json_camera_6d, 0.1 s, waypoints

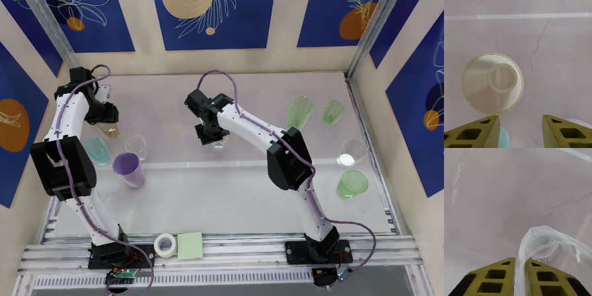R -39 -33 1017, -8 28 96, 93 -32 17, 6. L -400 -103 1012, -1 15 99, 100 -2 1, 31. Camera 948, -2 -51 -86
{"right": {"position": [-0.039, -0.033, 1.017], "rotation": [-0.350, -0.906, 0.237, 0.933, -0.316, 0.171], "gripper": 0.006}, "left": {"position": [-0.400, -0.103, 1.012], "rotation": [-0.018, -0.988, 0.151, 1.000, -0.017, 0.009], "gripper": 0.031}}

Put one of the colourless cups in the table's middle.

{"right": {"position": [-0.040, -0.032, 1.015], "rotation": [-0.334, -0.912, 0.236, 0.939, -0.302, 0.164], "gripper": 0.000}, "left": {"position": [-0.399, -0.102, 1.016], "rotation": [-0.008, -0.986, 0.167, 1.000, -0.004, 0.019], "gripper": 0.030}}
